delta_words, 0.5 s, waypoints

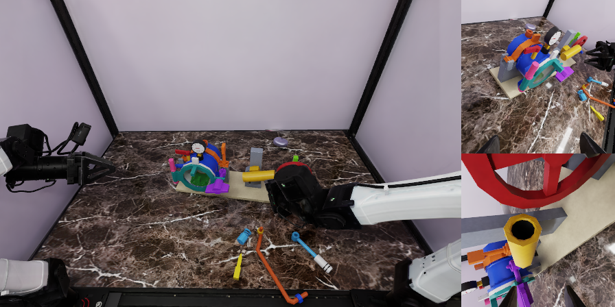R 105 509 440, -32 52 79, 28 85 -45, 40. L -339 414 443, 83 38 41, 55 -41 -73, 71. Camera 634, -1 65 76, 100 2 0

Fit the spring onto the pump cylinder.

R left 20 down 9 near 37 tipnear 18 ccw 13 tipright 14 open 9 L tipaway 0 close 1
